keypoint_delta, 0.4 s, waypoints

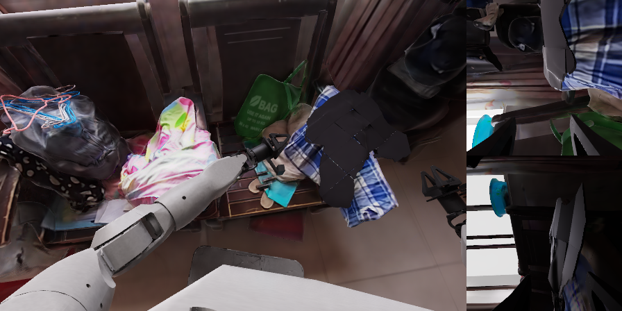R 693 764 279, -28 4 96, 2 100 -4, 49. L 199 766 405, 87 5 49, -4 100 -2, 48. Base. Head 8 66. Camera 1045, 0 91 41, 100 0 0

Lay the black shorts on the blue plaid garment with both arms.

R499499501501496500501505500 L500501499500504500500495500 B500500500
